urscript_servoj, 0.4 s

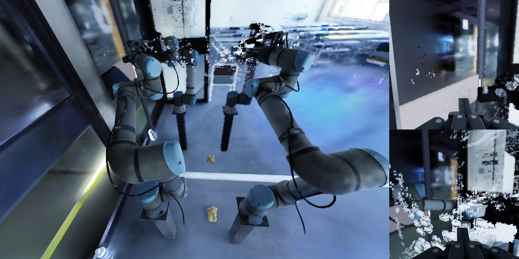R joints -75 -76 -88 -19 111 -1, 521 -205 1485, 83 56 -2, 56 -83 0, 0. L joints -74 -77 -91 -15 114 -1, 517 424 1469, 77 64 -1, 64 -77 -1, 0. Camera -339 3 1685, 74 6 -67, 6 -100 -3
servoj([-1.3141, -1.3211, -1.5363, -0.3315, 1.9327, -0.0149]) # right
rq_move(254) # right
servoj([-1.2892, -1.3392, -1.5796, -0.2659, 1.9952, -0.0136]) # left
rq_move(255) # left

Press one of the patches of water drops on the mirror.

servoj([-1.3172, -1.3469, -1.5159, -0.3032, 1.9399, -0.0113]) # right
servoj([-1.2980, -1.3668, -1.5525, -0.2498, 2.0078, -0.0098]) # left
rq_move(254) # left
